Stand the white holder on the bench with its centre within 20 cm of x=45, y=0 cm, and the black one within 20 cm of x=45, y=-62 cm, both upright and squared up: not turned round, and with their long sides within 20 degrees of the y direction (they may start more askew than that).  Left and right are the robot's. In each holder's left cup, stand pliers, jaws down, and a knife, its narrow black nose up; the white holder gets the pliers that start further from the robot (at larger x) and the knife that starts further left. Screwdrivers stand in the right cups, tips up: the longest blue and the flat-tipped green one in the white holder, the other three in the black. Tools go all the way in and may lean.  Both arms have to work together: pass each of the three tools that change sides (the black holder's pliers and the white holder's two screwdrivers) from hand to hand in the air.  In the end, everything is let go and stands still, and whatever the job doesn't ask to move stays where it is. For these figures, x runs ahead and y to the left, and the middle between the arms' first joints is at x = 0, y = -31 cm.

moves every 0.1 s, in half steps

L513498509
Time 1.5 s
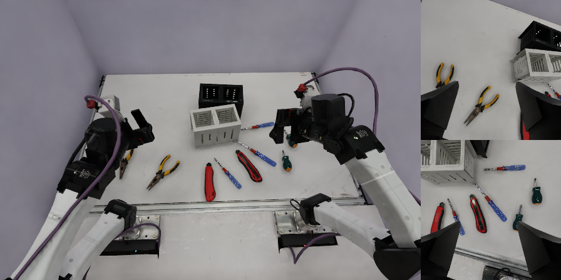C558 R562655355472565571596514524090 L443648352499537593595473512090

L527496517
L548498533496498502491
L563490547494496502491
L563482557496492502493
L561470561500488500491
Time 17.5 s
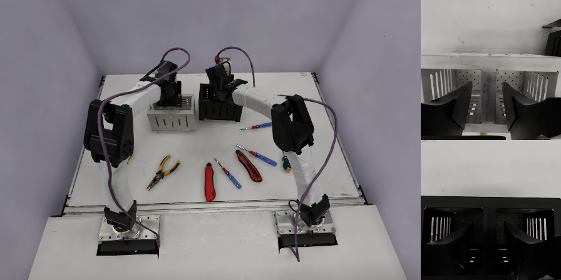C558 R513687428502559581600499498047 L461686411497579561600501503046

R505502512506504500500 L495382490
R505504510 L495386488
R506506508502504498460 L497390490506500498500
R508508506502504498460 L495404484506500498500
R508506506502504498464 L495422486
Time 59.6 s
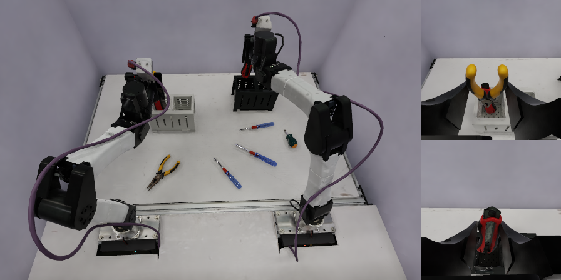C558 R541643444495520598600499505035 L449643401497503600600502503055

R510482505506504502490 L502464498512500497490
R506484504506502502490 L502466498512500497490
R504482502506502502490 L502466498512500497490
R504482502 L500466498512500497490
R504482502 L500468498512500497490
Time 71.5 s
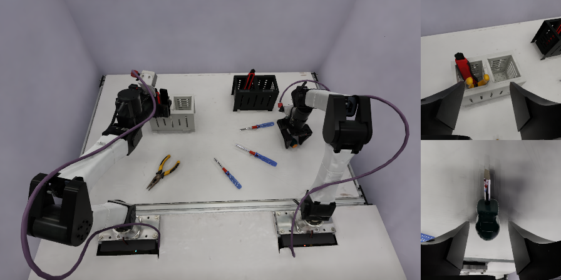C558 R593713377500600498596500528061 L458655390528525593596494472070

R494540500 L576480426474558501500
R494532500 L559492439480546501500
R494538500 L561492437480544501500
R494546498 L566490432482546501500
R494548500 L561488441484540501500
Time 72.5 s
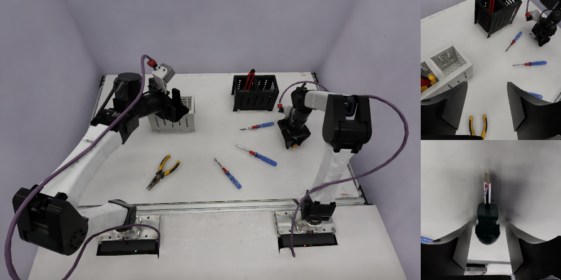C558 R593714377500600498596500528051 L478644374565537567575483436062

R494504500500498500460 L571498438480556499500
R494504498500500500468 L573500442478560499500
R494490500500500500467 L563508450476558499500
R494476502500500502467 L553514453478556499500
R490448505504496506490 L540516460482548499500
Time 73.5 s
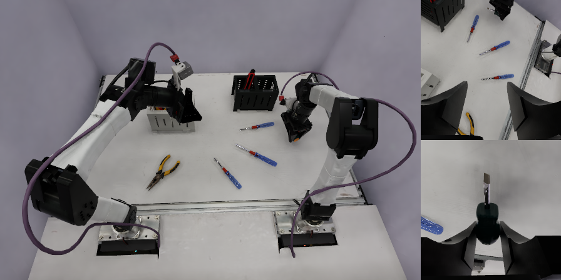C558 R590702380494600507594503534034 L491642365586543529544469416062

R451422487523482523490 L507508486498510498500
R439432479523480525490 L507508488498510498500
R436446473519480525490 L507508488498510500500
R423438480524480527490 L507508488498510500500
R413434489528478527490 L507508488498510500500
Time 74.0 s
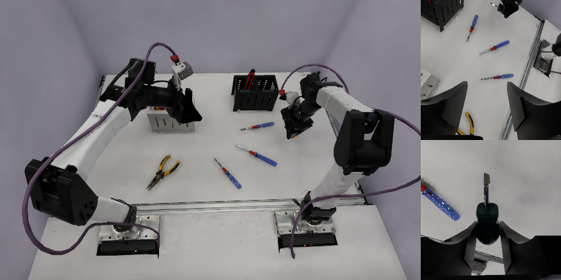C558 R583691376482597518590509543034 L491642365586543529544469416062

R405436487530478526490 L507508488498510498500
R399438486530478528490 L507506490498510498500
R397438488532482528490 L507506490498508498500
R397440492532484528490 L506508492498508500500
R416452497525488525490 L506506492498506500500
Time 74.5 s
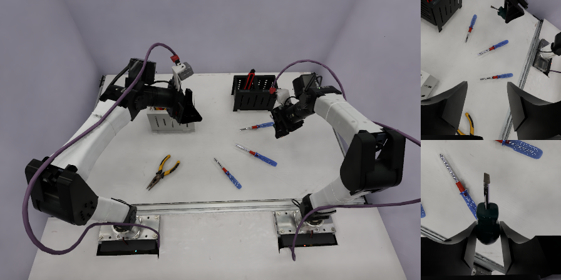C558 R569683372470591527583511555034 L492642364586542528542469415062

R416454499523490525490 L506506492498506500500
R412454497524490527490 L506506492498506500500
R401452491526488529490 L506506494498506500500
R412452495525488525490 L506506494498506500500
R410448497528490527490 L506506494
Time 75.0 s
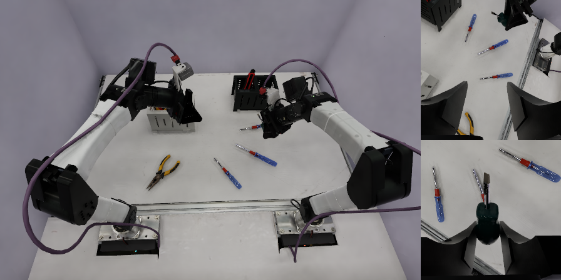C558 R554677368457584533576513564034 L492642364586543527542469415062

R408450501528490527490 L506506494
R398450496528488529490 L506506494
R412454499526490527490 L506506494
R412450501528490529490 L506506494
R408448501528490531490 L506506494
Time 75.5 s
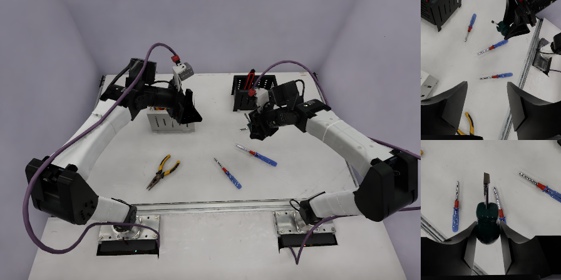C558 R541673365447576538569513571034 L492643364586543527542469415062

R396446498532488532490 L504504494
R412448501528490529490 L504502494
R412448507530490530490 L502500496
R412444511534490532490
R406446507536488532490
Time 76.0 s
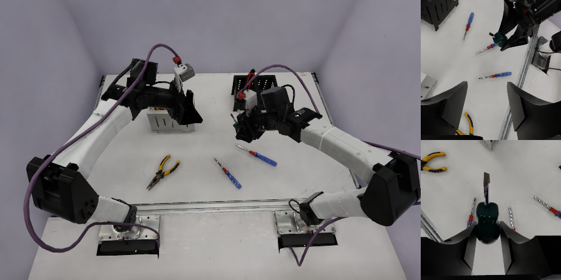C558 R526671363436566540561512579034 L492643363587543525540468414062

R402444503538486534490
R410440509538488536490
R423442516536490536490
R435444516532492532490
R441446517530492532490
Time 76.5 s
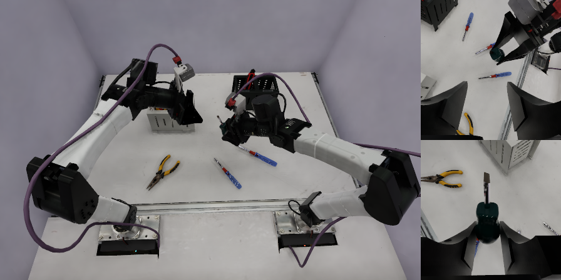C558 R514669361425552541552507585034 L492643363587543525540468414062

R447452515528492531490
R451460513526490529490
R454464509523490525490
R454464507521488525490
R458462502519490523490
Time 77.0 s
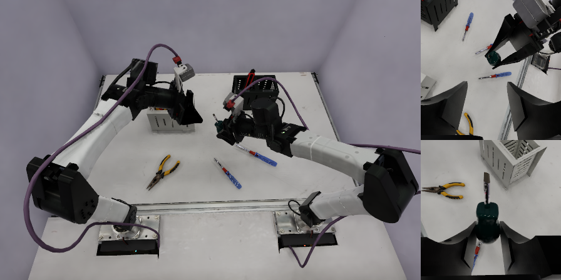C558 R510668363420542543549504587034 L492643363587543525540468414062

R460464502521488523490
R462466502521488523490
R466468502519488521490
R470466502517490517490
R474464499515492515490
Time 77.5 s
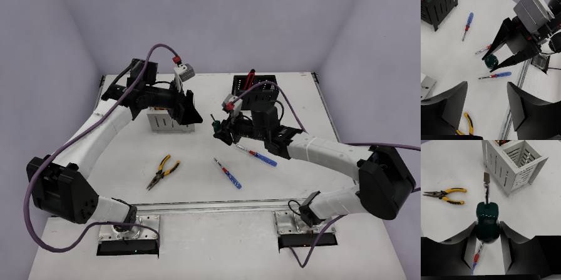C558 R507668364417537543547503588034 L492643363587543525540468414062

R478464499513492513490
R480466497513492513490
R480468497511492511490
R482470497511494511490
R482470499511494511490
R482470499511494511490
R482470499511494511490
R482470499511494511490
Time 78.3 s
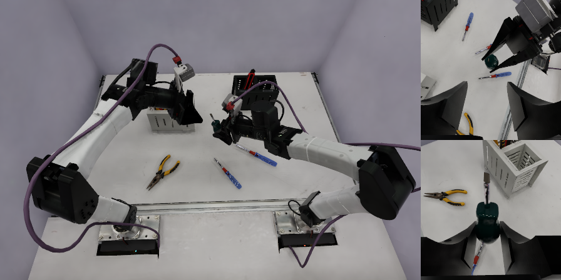C558 R507667364417535542546502589034 L492643363587543525540468414062

R482470499511494511490
R484472499511494511490
R486478499509496510490
R492486498506498506490
R496490500
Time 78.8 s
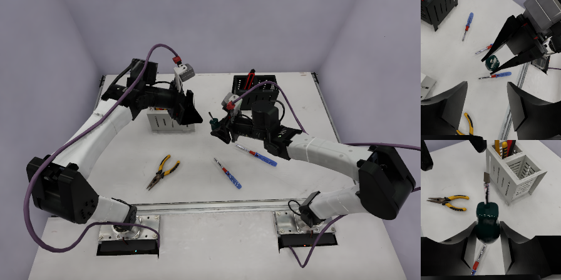C558 R505664364414530542544501590034 L492643363587543525540468414062

R498494500
R498496500
R500496500
R500496500
R500496500
R500494502
R500494502
R500494500
R500496500
L504502500500500498493
R500498500 L510502501500500496493
L524506503498498494480
L538510504497496490485
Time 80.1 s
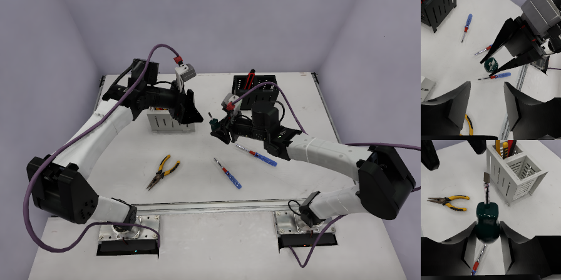C558 R505664363414530541544501590034 L494643363588542524539468414046

L544516508495496490480
R500496500 L541520514496494492490
L533514522498490494493
L519516525498490496500
L515522525496490498500
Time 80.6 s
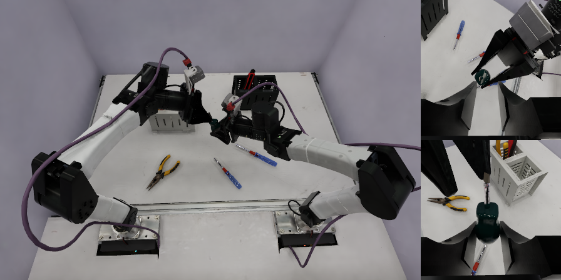C558 R504664363414530541543500590034 L501643362590538522536465413032

R500496502 L513522523496490500500
L515526523496490500500
L517526519496492502500
L511524519496492502500
L511524519496492502500
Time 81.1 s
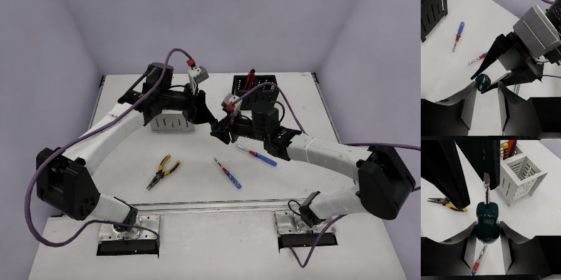C558 R504664363414529541543500590034 L504645363590538522536465414032

L511522519498490502500
L509518520498492500500
L505516518498492500500
L501518518498492500468
L499518518496492502468
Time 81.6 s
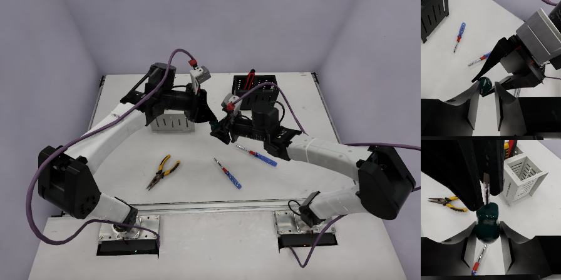C558 R504664363414529541543500590034 L505645364589538524538466414014

L499518514496492500479
L504514502494498498495
L504514502494498498495
L504514502494498498495
L504514502
L504514502
L504514502
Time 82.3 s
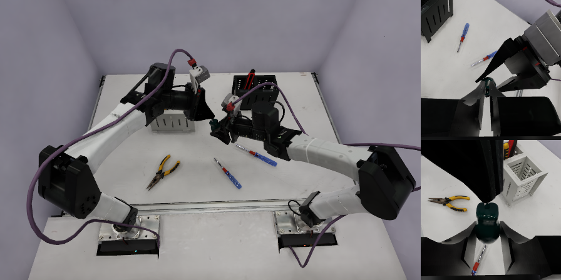C558 R504664363414530541543500590034 L505646365589538525539466414006

L504512502
L504510502
R498496500 L502510500
R498496498 L502510500
R498496500 L502510500
R498496500 L502510498
R498496500 L502510498
R498494498 L502510498
R498494498 L502510498
R498494498 L502508498
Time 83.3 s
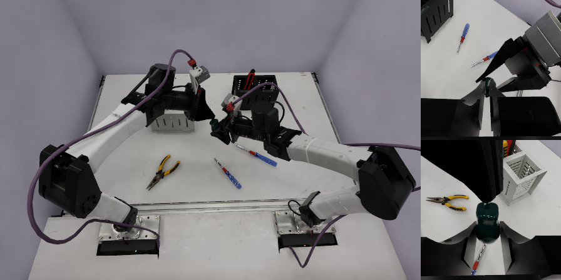C558 R505665363414530542544500590034 L505646366589537526539466415006

R498494498 L502508498
R498494498 L502508498
R498494500 L502508498
R498494500 L502508498
R498494500 L500508498
R496494498 L500508498
R496494498 L500508498
R496494498 L500508498
R498494500 L500508498
R498494500 L500506498
R498494500 L500506498
R496492500 L500506498
R496492500 L500504498
R496492500 L500504498
R496492500 L500504498
R496492500 L500504498
R506502502 L494500500
R514512503 L486496505
R514512501500498502530 L488496505
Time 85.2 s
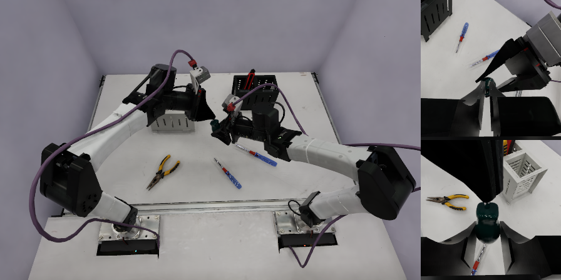C558 R505666363414530542544501590034 L505647366589538525539463415006

R510508499502496500530 L486492503
R508504502502498498528 L488488501
R510512499 L490478505508500500495
R512520497494500494500 L490472509512500499495
R512522497494500492500 L493470510514500497495
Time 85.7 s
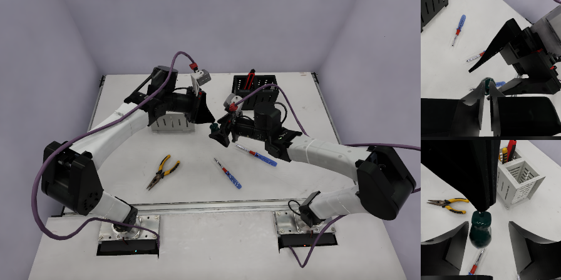C558 R505663364412525541542499591063 L505650364589541522539459417006

R512524495494502492500 L493470510514500497495
R512526495492502492500 L493468512514500497495
R514526495492502492500 L493468512514500497495
R524524491491502490500 L493468512514500497495
R533522486491502490500 L493468512514500497495
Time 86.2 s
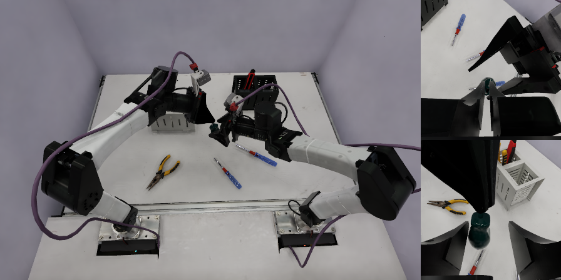C558 R505662364412524541542499591063 L505650364588541522539459418006

R555516475489502489500 L493468512514500497495
R574520466485502483500 L493468512514500497495
R580536462478502469500 L491470513514496499495
R578552462470500458500 L491476511512490501495
R572576466461500444500 L485478513508478506495
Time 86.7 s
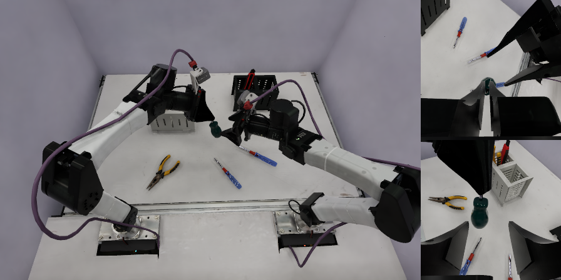C558 R515656361414527543543495590063 L505648365588540524540461417006

R571582474457500438500 L477476519509466512495
R581588477456500434500 L466470530507454514495
R589600477454500430500 L458464536507448516495
R601614474452502429500 L453460549505444518495
R609616470452502429500 L447460559505440518495
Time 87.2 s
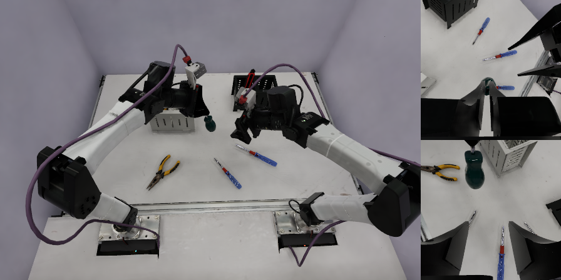C558 R524662363425555538542495590063 L499647371577548543561465429006

R614612470454502428500 L442464567505438520495
R617606471454502428500 L438474574503438520495
R616602469456500430500 L434482580501438522495
R616598467456500430500 L433492588497438522495
R616594464456500430495 L429498590497436522495
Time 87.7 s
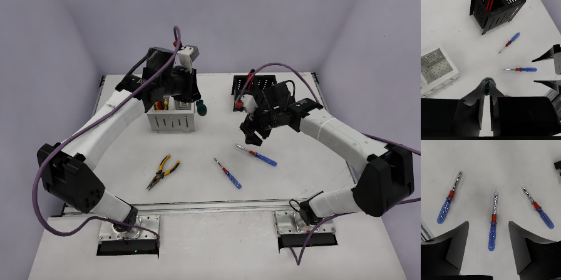C558 R539676365448581528542496590062 L492641383555555563583474451006

R612588464456500432495 L425498590497436522495
R606580464456500432500 L419496589499434522495
R602572462456500432500 L419494587499434522495
R590564461456500432500 L422496580499434524495
R582558457458500434500 L424498574499434524495
